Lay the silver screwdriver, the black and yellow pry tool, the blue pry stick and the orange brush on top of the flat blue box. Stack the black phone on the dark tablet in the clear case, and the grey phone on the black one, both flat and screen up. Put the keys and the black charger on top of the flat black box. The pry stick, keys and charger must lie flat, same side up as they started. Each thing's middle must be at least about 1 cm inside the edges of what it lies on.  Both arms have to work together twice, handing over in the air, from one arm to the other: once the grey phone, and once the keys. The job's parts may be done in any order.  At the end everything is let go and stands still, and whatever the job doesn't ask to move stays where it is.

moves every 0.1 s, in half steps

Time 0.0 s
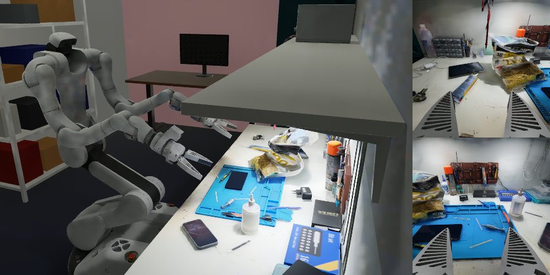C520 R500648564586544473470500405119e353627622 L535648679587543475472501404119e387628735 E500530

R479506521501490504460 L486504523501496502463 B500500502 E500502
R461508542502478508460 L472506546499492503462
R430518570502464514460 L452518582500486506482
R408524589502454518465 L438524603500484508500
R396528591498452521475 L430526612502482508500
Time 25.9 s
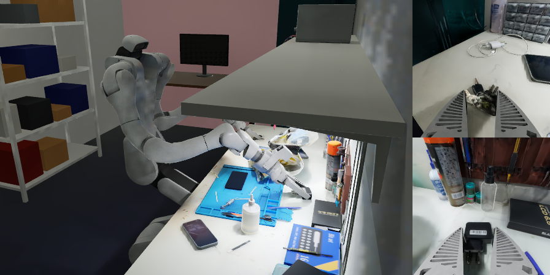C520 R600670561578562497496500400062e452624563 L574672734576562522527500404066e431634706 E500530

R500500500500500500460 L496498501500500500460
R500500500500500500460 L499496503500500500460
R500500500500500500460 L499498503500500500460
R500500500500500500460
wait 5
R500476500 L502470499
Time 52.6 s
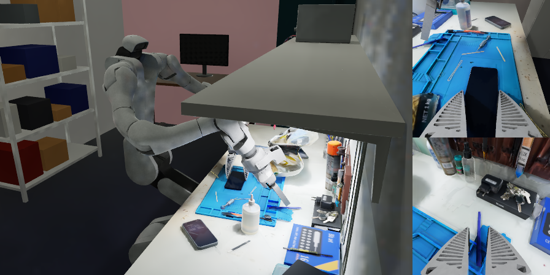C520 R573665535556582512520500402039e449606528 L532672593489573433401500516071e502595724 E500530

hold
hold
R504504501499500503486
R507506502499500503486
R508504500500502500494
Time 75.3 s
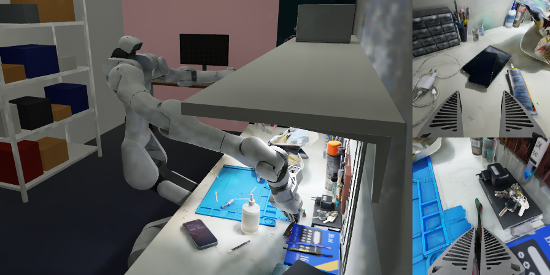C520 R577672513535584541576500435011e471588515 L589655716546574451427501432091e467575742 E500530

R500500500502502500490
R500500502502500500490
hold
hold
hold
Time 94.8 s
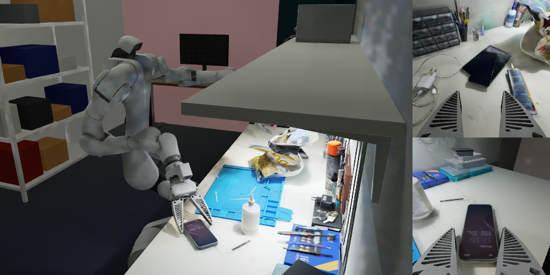C520 R491672500536561429411500455099e386622598 L589655716546574451427501432091e467575742 E500530

R502506496500502500460
R500500496500502500460
R497498494500502500460
R497500494498500500460
R497500494498500500460
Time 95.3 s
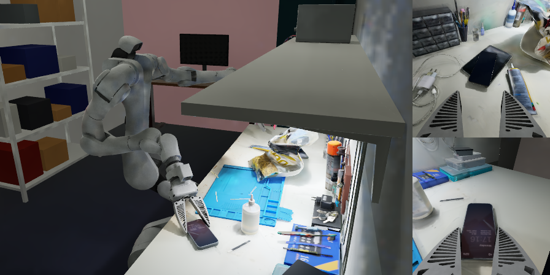C520 R492672500536561429411500455075e387622598 L589655716546574451427501432091e467575742 E500530

R498498496500500500460
hold
hold
hold
hold
R500474500 L485500480500506500510
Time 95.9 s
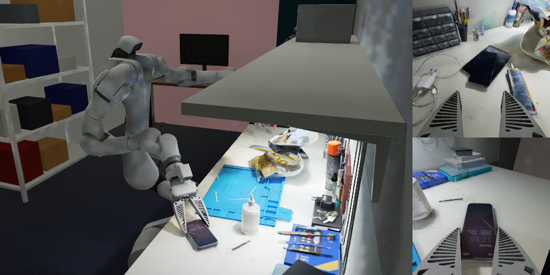C520 R491671500536561429411500455075e386622598 L588655715546574450426501433093e467575742 E500530

R500450500 L473498459500512502510
R511430523500482500490 L459498441502518502505
R522422550500462500490 L449496428502522502500
R522450564498450500490e423478463 L445502424502524504500
R521482572498444500490e400468440 L445502424502524504500
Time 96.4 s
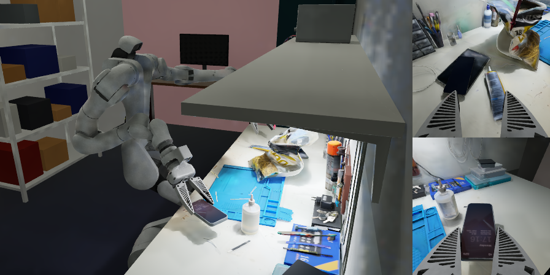C520 R497657510555560442427502432075e378620592 L578653699536575444415501447099e463573744 E500530

R518502578498440502490 L446498422502524504500
R519500578498440502490 L444496422502524504500
R520500580498440502490 L445496424504524502500
R522498580498440502490 L445498424504524502500
R522498582498440502490 L444498422502524504500
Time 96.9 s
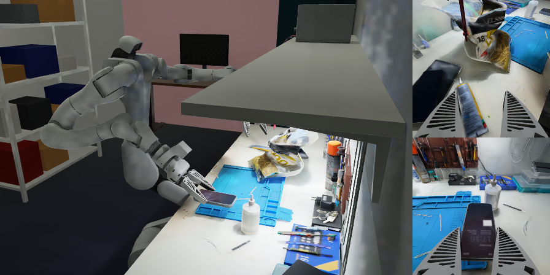C520 R503656531576561478472500404075e360612569 L564652679522577440406501466099e463572744 E500530

R524500582500440500490 L447496424502522502500
R524502582500440500490 L452490421502522500500
R524502582500440502490 L450494423504524502500
R524500582500440500490 L452490421504524500500
R528496579498440498490e546486378 L456484419502522498500
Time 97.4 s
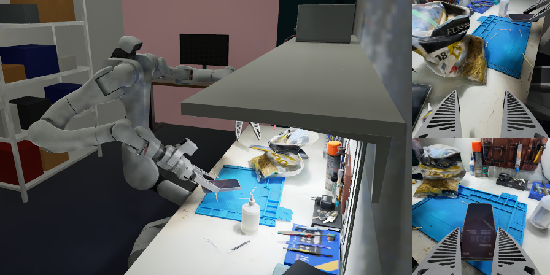C520 R509656552576561521526502403075e362607541 L551651659509579439401500486099e466573743 E500530

R529496575498440498490e564488381 L454490419502522500500
R529494577498440498490 L456490419502522500500
R531492575498442498490 L460484416502522500500
R531492575498440498490 L462482416502520500500e542494481
R531494571498442498490 L465480414500520498500e544488479
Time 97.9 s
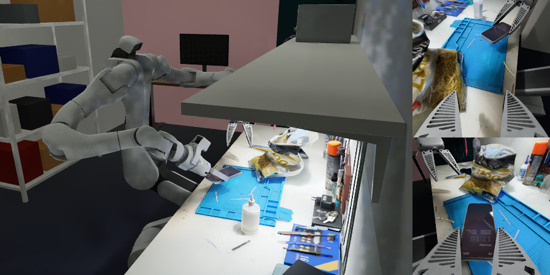C520 R514656573554561557571502430075e383605515 L538651638495580440400498506099e474576738 E500530

R532492565498446496490 L474474419501520494500
R531490555500454496490 L474476415502518496500
R531486541500462496490 L467480411500518498500
R528486533498468496490 L467482411500520498500e556492461
R528484531497470494490e585506490 L467482411500520498500e557482457
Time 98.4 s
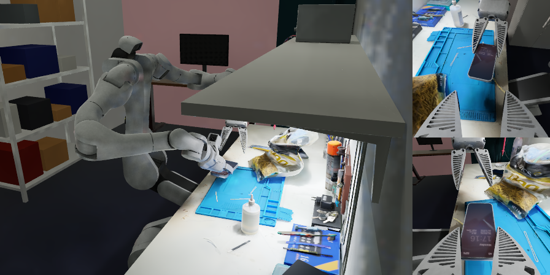C520 R516657588529561574592503461075e408601503 L528649617486581443403499523099e486577730 E500530

R529482525499476494490e569522504 L490472433499512494500
R534478518499482494490 L490480447500510496500
R523484509499490494490 L495492472
R518488500 L499494490e508484497
R506500499 Le502484502
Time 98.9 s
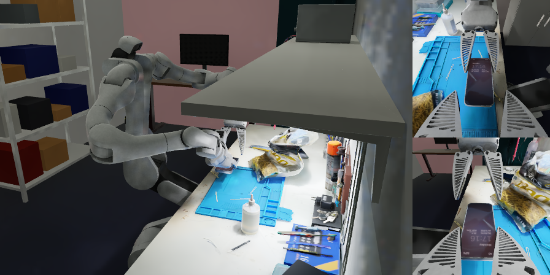C520 R520654591522560577596501472075e418603504 L525647608483581444404500529099e492575725 E500530

L510494503
L506496499
L504498500
hold
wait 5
L494512481504498500500
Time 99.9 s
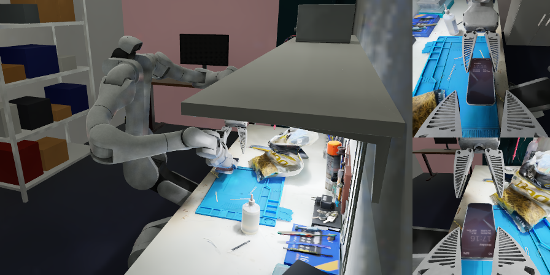C520 R520655591522561576596500472075e418604504 L526647608484582444404501528099e493574724 E500530

L489522459508498499500
L486528453508500497500
L489528455508500497500e533490460
L491528473e521486475
L507518489
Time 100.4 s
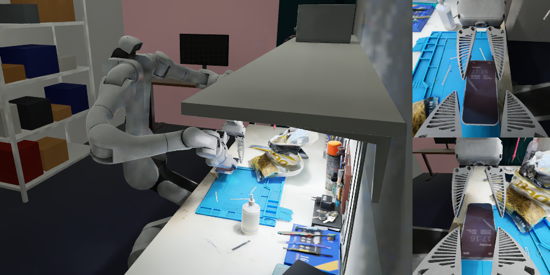C520 R520655591522561576596500472075e418604504 L524654599486585449404501528099e499575717 E500530

L502514498500500500460
L498506498500500500460
L498504500500500500460
L500502500500500500460
L500502500500500500460
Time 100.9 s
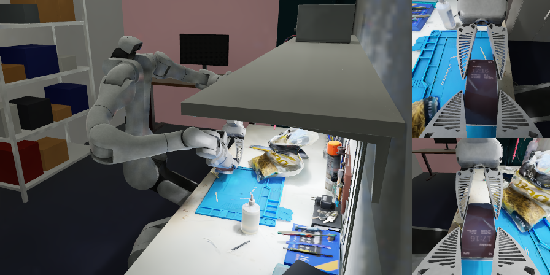C520 R520655591522561576596500472075e418604504 L524655599486585449404501528074e499575717 E500530

L498502500500500500460
hold
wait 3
R500498500500500500522
R500498500500500500522
R498500500500500500520
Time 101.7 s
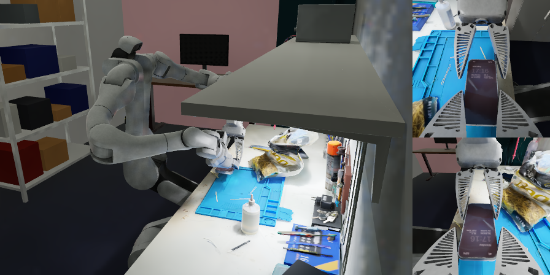C520 R520655591522561576596500472093e418603504 L523655599486585449404500528074e499575717 E500530

hold
hold
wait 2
R493478477 L509500525
R488458453 L516500550
R471468427 L523496590
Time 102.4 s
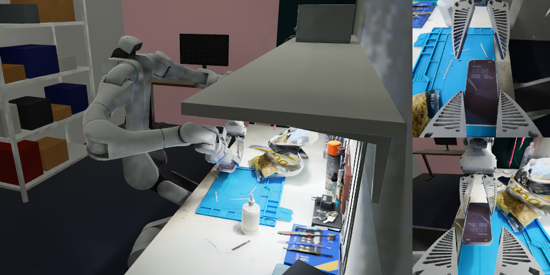C520 R520647584524560576596498472095e416600502 L526655606486585449404501528074e495573721 E500530

R463478408e457486497 L526494618
R462496422501500506500e462498503 L526492632e440446572
R470508439 L524492634500502500490e441444562
R486508465 L539484636500498498490
R495510489 L542488632
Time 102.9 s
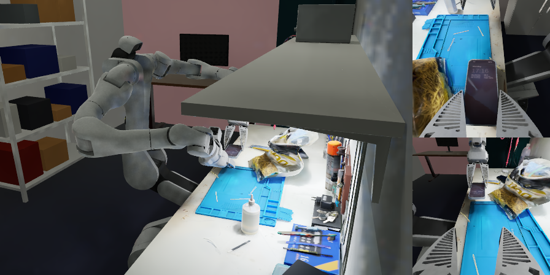C520 R514644570522560577596500472095e410598502 L533653638486585449404501528074e482563736 E500530

R498506496 L548494627498488500490
R498506496e497488494 L553498623498484500490
R500506496e497486494 L563502619498478502490
L570502612498474502490
L577506607498470500490
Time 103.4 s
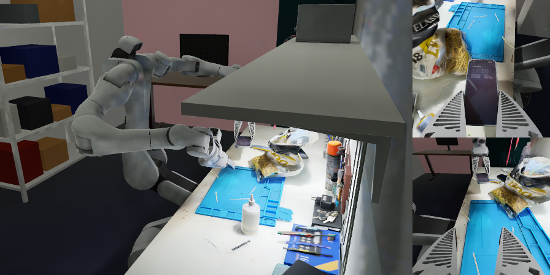C520 R514645569522560577596500472095e409596501 L549654669495584446401501510074e475559740 E500530

L583506603498468500490
L590508596498464500490
L593506587496464500490
L609502571498462498490
L620500556498460498490
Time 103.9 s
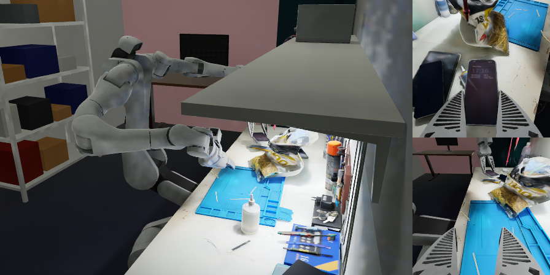C520 R514645569522560577596500472095e409596501 L573657692512584447403500477073e481561737 E500530

L630498529500458500490
L635498504500458500490
L629496482500464500490
L618500476502466502490
L584516476500478500490
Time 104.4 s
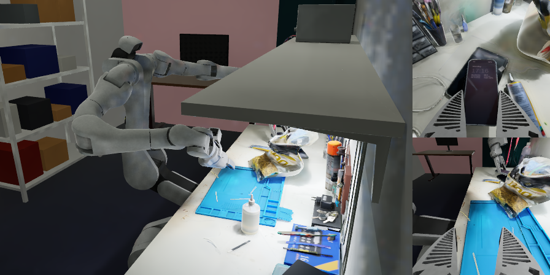C520 R514645569522560577596500472095e409596501 L603659695528585456416500446073e497563723 E500530

L550534478498488498490
L521538489
L505532491e517504474
L500522496e514500480
L512500499
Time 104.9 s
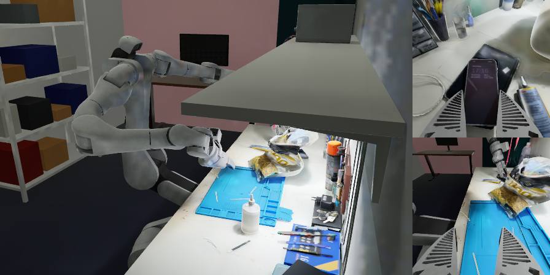C520 R514645569522560577596500472095e409596501 L607668693530585457418500443073e502565715 E500530

L507498495500500498522
L503496494500502500522
L502496498500500500520
L502496496
hold
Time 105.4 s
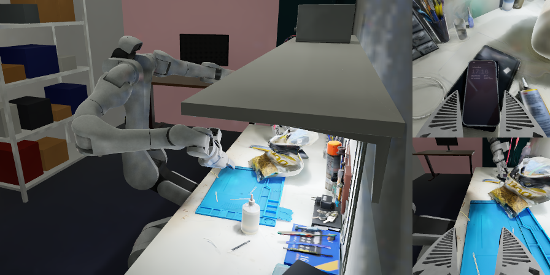C520 R514645569522560577596500472095e409596501 L607667693531585457418501443093e502564715 E500530

hold
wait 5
L500478502e499490506
L500456502e492480515
L491434525
L475430543
